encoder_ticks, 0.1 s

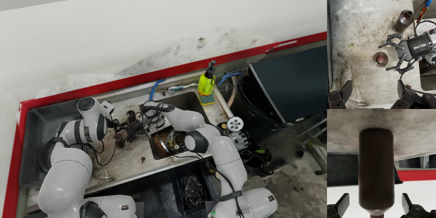R joints 18 71 28 -69 62 115 49, 462 342 110, -48 85 -19, -87 -49 1, 90. L joints 4 -31 5 -153 3 133 -5, 415 350 311, 20 1 -98, 19 -98 3, 80. Camera -93 42 1256, 56 0 -83, -2 -100 -1
2248,2852,2371,1262,2752,3357,2608,90,2093,1701,2104,311,2077,3560,1992,80

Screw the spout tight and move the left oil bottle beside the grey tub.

2292,2832,2335,1254,2718,3419,2634,89,2092,1850,2095,379,2062,3568,1937,81
